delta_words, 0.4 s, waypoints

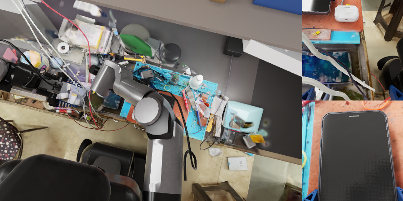R 10 918 114, 59 79 -18, -30 1 -95, 78. L -288 816 114, 79 56 -27, -28 -6 -96, 72. Camera 942, 1 99 12, 100 -1 0

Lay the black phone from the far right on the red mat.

R down 8 near 1 tipaway 0 close 41 L right 0 open 1
